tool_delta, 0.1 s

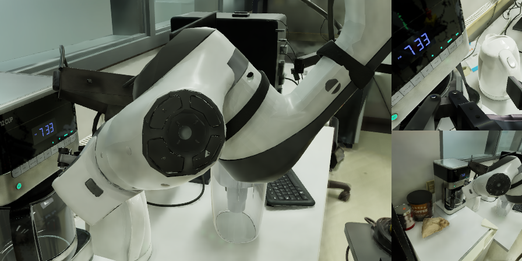R -155 276 543, -43 47 77, 90 22 37, 58. Camera 522, 0 38 93, 100 0 0

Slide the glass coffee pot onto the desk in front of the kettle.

R464469443524498467501
